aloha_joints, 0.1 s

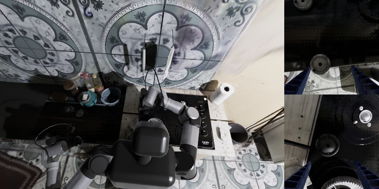R joints -89 -33 55 -89 -75 98 -34, 413 -13 186, 20 7 -98, 29 -96 0, 86. L joints 54 43 50 -124 84 63 117, 161 505 102, 51 -3 -86, -7 -100 0, 85. Camera -98 5 1267, 51 3 -86, 8 -100 1
[0.935, 0.742, 0.880, -2.158, 1.464, 1.106, 2.042, 0.83, -1.552, -0.578, 0.954, -1.558, -1.314, 1.707, -0.586, 0.83]

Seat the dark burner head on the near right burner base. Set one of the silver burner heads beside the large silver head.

[0.940, 0.695, 0.867, -2.041, 1.472, 1.085, 2.132, 0.83, -1.596, -0.537, 1.016, -1.488, -1.325, 1.661, -0.586, 0.83]
